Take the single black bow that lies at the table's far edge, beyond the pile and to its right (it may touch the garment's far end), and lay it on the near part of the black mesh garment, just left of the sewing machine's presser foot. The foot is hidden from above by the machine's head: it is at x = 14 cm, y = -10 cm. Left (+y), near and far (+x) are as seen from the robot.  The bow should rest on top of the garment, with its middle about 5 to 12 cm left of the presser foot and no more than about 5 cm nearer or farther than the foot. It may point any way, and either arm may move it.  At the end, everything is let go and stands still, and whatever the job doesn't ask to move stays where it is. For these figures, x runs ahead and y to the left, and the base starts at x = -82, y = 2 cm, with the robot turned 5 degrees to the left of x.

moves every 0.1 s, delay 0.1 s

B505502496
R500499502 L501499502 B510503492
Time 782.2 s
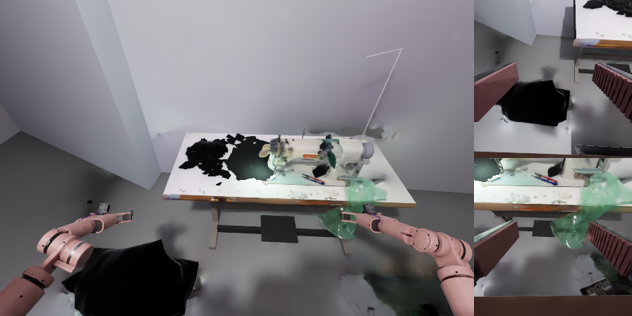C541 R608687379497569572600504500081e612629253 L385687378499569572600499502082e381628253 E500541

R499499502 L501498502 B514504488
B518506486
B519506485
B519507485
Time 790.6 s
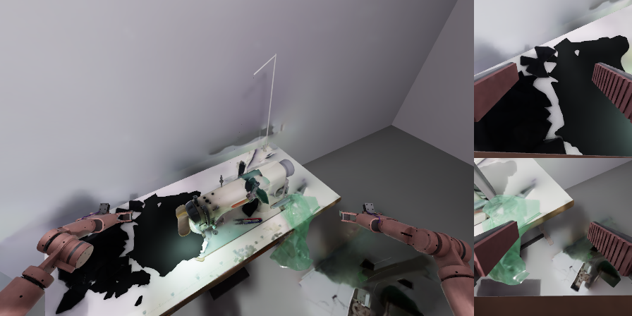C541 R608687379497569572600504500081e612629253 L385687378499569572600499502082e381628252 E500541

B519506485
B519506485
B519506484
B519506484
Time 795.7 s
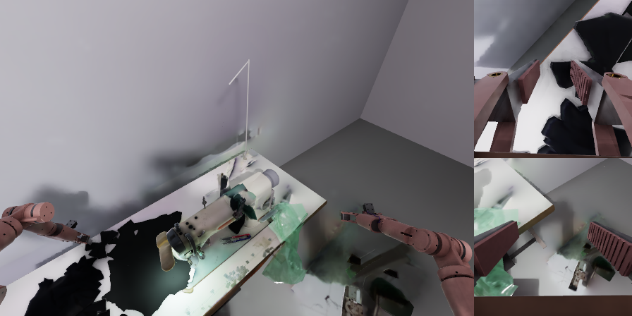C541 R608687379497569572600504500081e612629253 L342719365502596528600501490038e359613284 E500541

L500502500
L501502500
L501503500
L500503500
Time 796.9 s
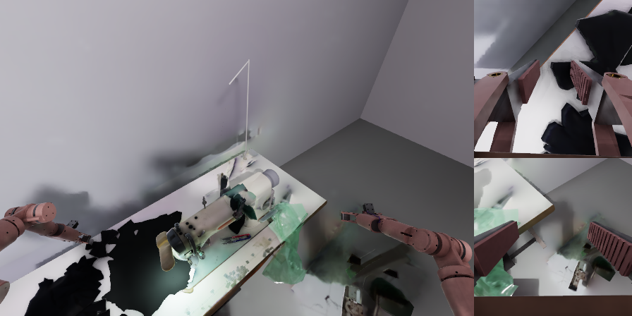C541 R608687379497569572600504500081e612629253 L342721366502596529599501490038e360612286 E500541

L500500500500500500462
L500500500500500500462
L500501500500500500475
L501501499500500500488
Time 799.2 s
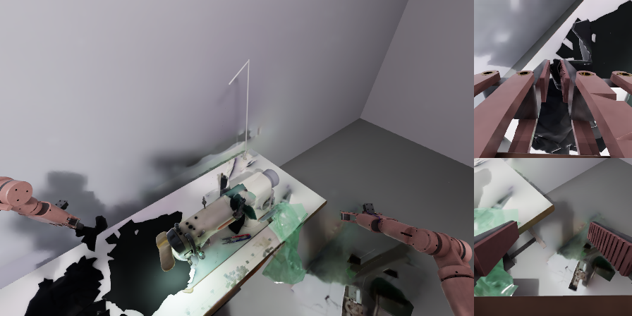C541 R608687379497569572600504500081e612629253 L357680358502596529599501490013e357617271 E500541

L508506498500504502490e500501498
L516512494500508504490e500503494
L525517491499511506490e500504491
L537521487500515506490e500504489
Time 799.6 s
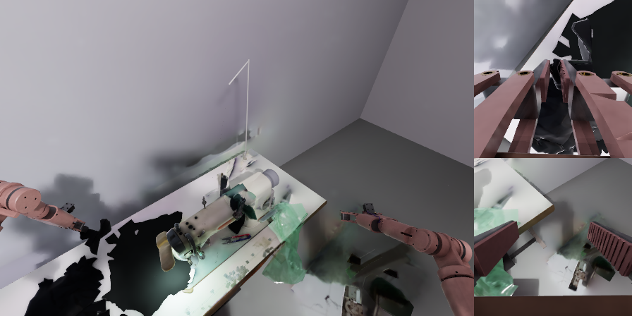C541 R608687379497569572600504500081e612629253 L362683356500596529598506481013e357618269 E500541

L548523481501517505490e500505484
L558525475501519503490e501506483
L568524468501521500490e502506482
L572519461501520497490e503506481
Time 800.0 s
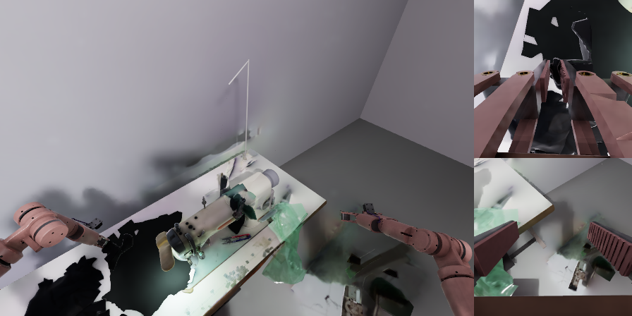C541 R608687379497569572600504500081e612629253 L384693348502595531589512456013e358620262 E500541

L577515456501519494490e504505481
L574509454500516493490e504505482
L569503453500515492490e504504484
L558499459500512492490e503503484
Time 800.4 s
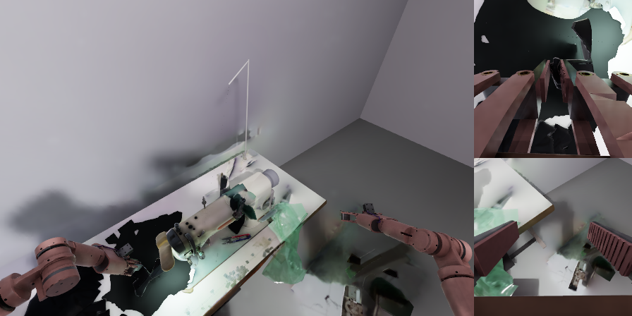C541 R608687379497569572600504500081e612629253 L416698330519593530575506434013e359622255 E500541

L543498467500508493490e503502488
L524498481500504496490e501501493
L508500492e500500498
L502499499
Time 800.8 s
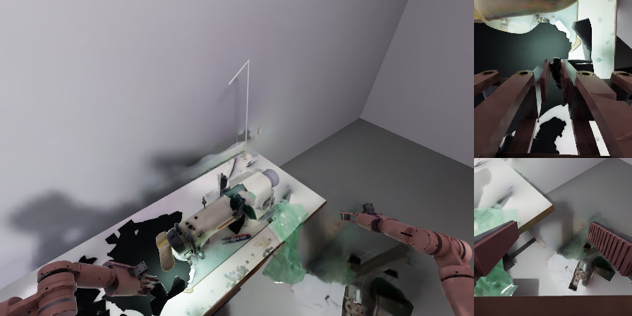C541 R608687379497569572600504500081e612629253 L432697318530591528568500426013e360623250 E500541

hold
hold
hold
L498505504
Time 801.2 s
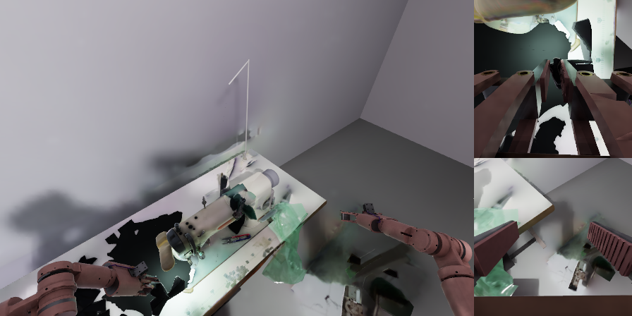C541 R608687379497569572600504500081e612629253 L432697318530591528568500426013e360623250 E500541

L497509508
L496509509
L496508508
L496506509
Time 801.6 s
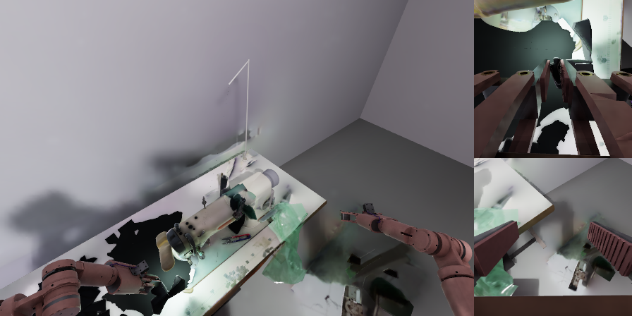C541 R608687379497569572600504500081e612629253 L431700321530591527568500427013e360623252 E500541

L495505511
L494505512
L494505512
L495504511
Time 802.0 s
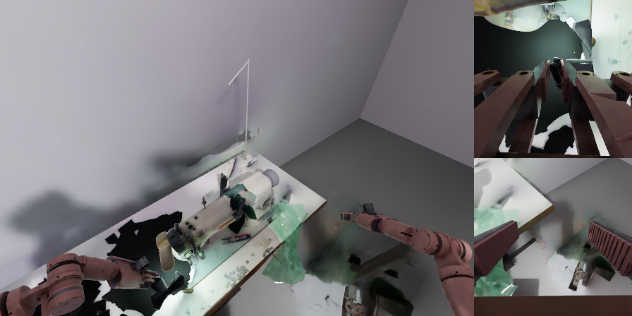C541 R608687379497569572600504500081e612629253 L429703325530591527568500427012e359622256 E500541

L495504511
L495506511
L495506511
L495506511
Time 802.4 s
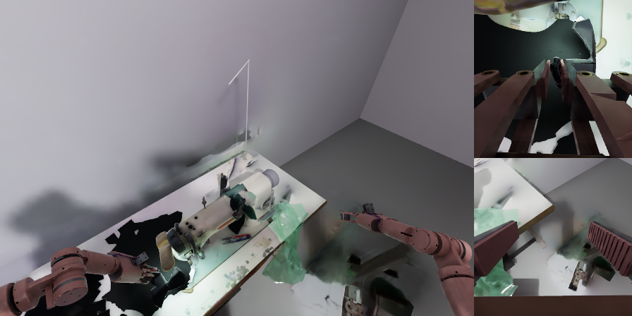C541 R608687379497569572600504500081e612629253 L427705330530592527568500426012e358622259 E500541

L495506511
L497504507
L498504506
L498507507
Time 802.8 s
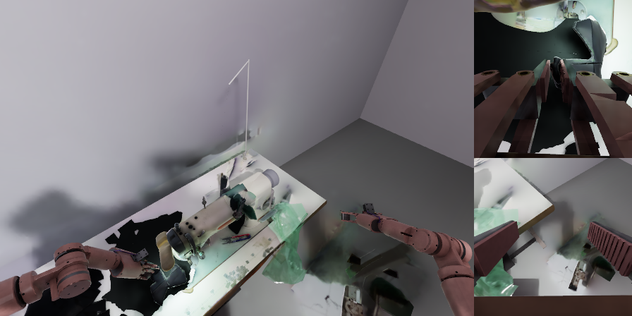C541 R608687379497569572600504500081e612629253 L426708333530592527568500426012e358621262 E500541

L497507508
L497506506
L497505505
L498505505
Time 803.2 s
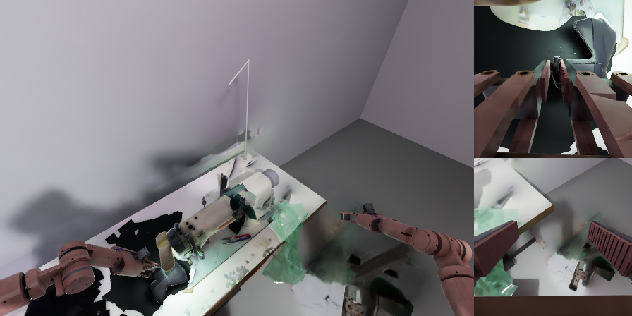C541 R608687379497569572600504500081e612629253 L424710336530592527568500426012e358621264 E500541

L499505505500501500490
L499503504
L498503504
L499504503
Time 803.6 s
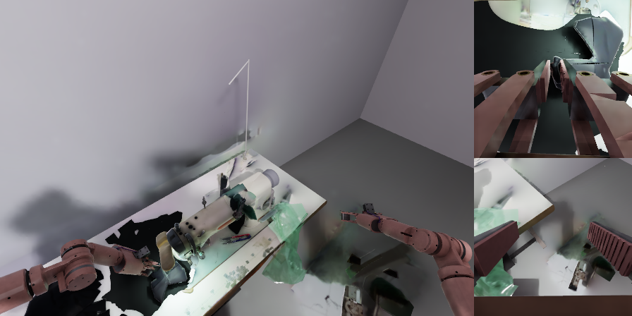C541 R608687379497569572600504500081e612629253 L424712338530592527567500426012e358620266 E500541

L499504503
L499503502
L499502502
L500503502
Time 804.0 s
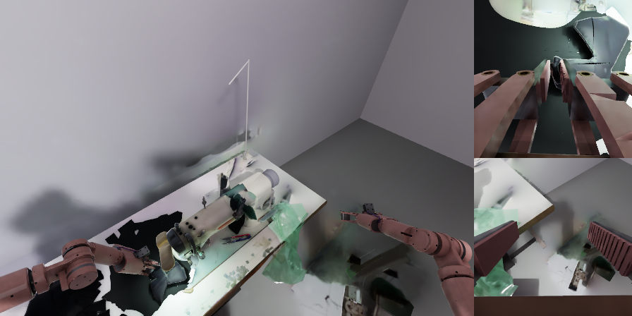C541 R608687379497569572600504500081e612629253 L423714339530592527567500426012e359620267 E500541

L500503502
L500502502
L500501502
L499501501
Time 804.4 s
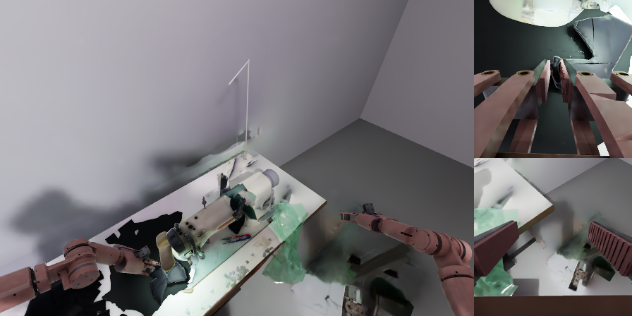C541 R608687379497569572600504500081e612629253 L423715339530592527567500426012e359620267 E500541

L499502501
L500502501
L500502502
L499502502
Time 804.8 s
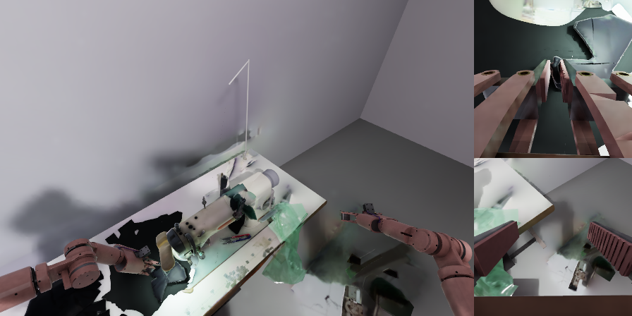C541 R608687379497569572600504500081e612629253 L423716340530592527567500426012e359620268 E500541

L500502501
L500502501
L499502501
L500501501
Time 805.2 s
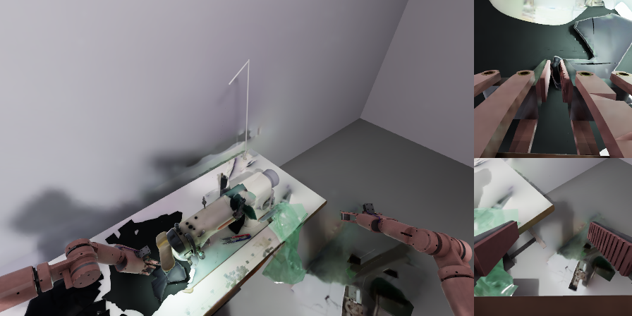C541 R608687379497569572600504500081e612629253 L423717340530592527567500426012e359621268 E500541

hold
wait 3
L500500501500500500518
L500500500500500500517
L500500500500500500514
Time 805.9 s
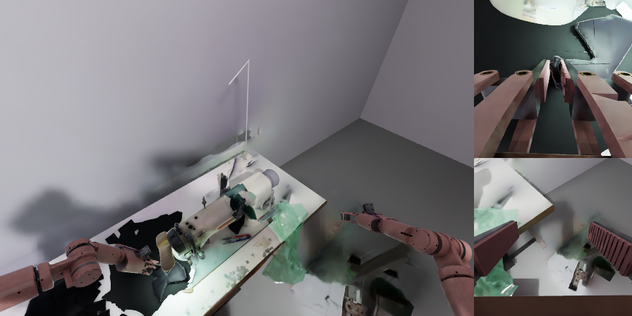C541 R608687379497569572600504500081e612629253 L423717341530592527567500426020e360621269 E500541

hold
hold
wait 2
L497491497
L494482494
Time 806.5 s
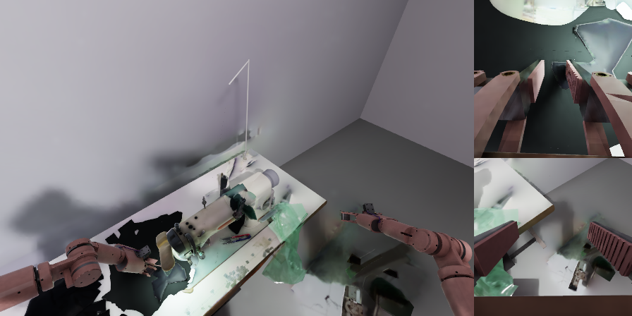C541 R608687379497569572600504500081e612629253 L423716341530591527567500426028e359620268 E500541

L489467491
L484456486
L484451485500500500538
L482451484500500500538
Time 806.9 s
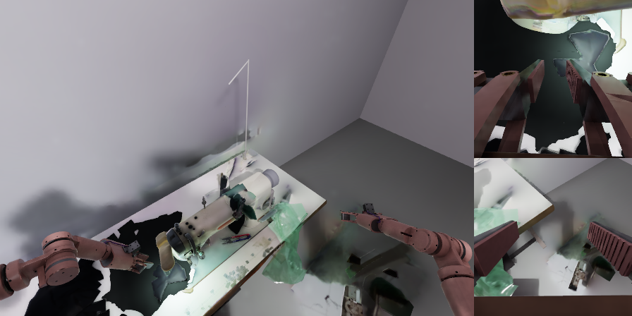C541 R608687379497569572600504500081e612629253 L418700337530591527567500426033e351616265 E500541

L490472492500501500526
L498494498500501500507
hold
hold
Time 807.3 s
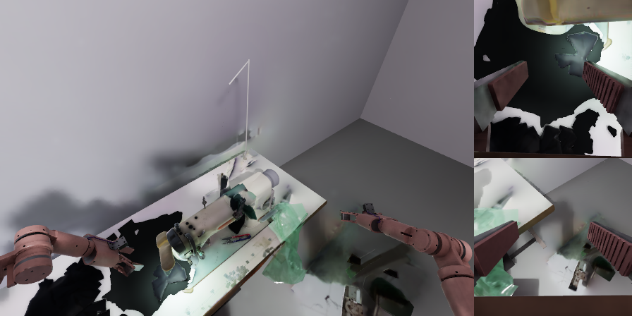C541 R608687379497569572600504500081e612629253 L414690334530591527567500426065e344612263 E500541

hold
hold
hold
hold
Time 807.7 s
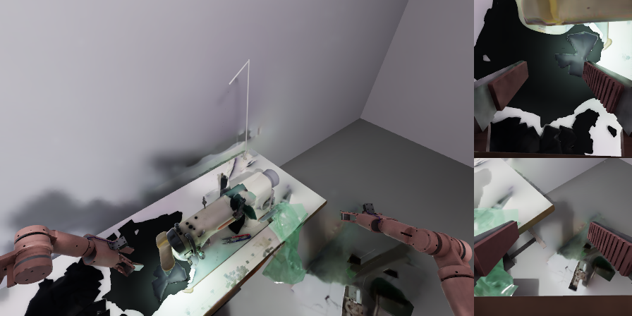C541 R608687379497569572600504500081e612629253 L414690334530591527567500426065e344612263 E500541

hold
hold
hold
hold
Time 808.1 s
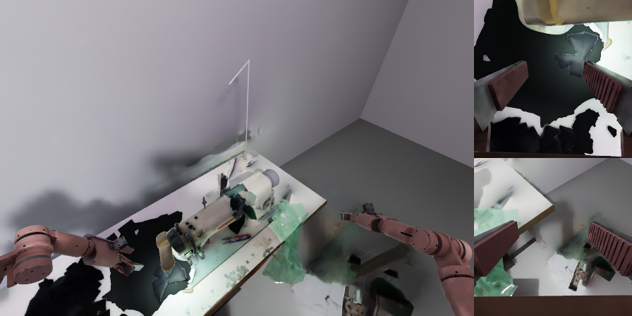C541 R608687379497569572600504500081e612629253 L414690334530591527567500426065e344612263 E500541

hold
hold
hold
hold
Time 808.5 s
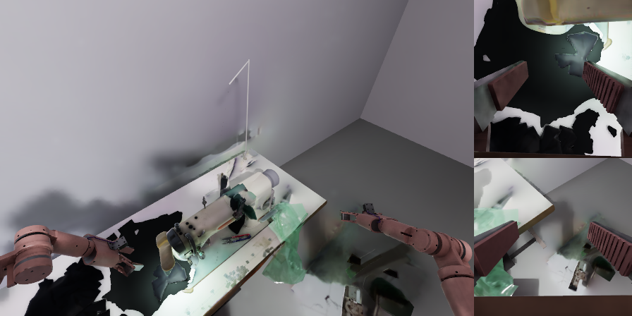C541 R608687379497569572600504500081e612629253 L414690334530591527567500426065e344612263 E500541

done
